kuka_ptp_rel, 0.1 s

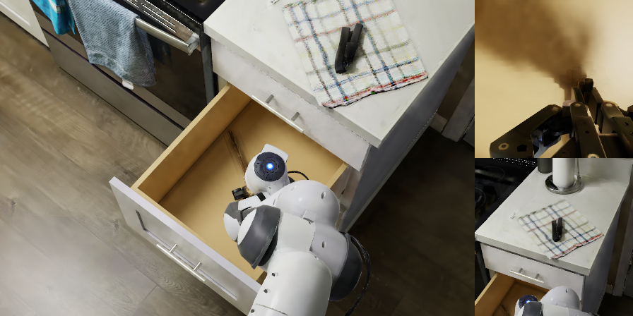R joints -29 84 16 -80 -45 171 2, 642 -108 -419, 22 5 -98, -25 97 0, 13. Camera -57 0 1296, 43 -4 -90, -9 -100 0

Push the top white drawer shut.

PTP_REL {A1 0.12, A2 -0.05, A3 -0.10, A4 -0.08, A5 0.17, A6 0.09, A7 -0.01}
GRIP(0.0)
